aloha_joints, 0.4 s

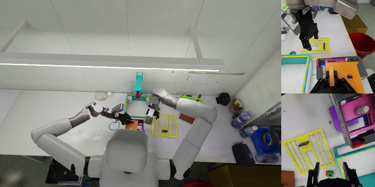R joints 126 27 -134 -96 26 -21 66, 391 -134 184, -6 0 -100, 37 93 -2, 59. L joints -87 63 101 -115 -65 11 -42, 332 17 222, -7 -87 -48, -100 6 3, 10. Camera -126 -46 1235, 57 1 -82, 3 -100 1
[-1.524, 1.097, 1.759, -1.999, -1.127, 0.196, -0.729, 0.14, 2.202, 0.477, -2.346, -1.683, 0.461, -0.365, 1.150, 0.85]

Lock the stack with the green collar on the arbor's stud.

[-1.502, 0.970, 1.737, -2.026, -1.157, 0.270, -0.528, 0.00, 2.119, 0.495, -2.364, -1.564, 0.428, -0.340, 1.186, 0.85]
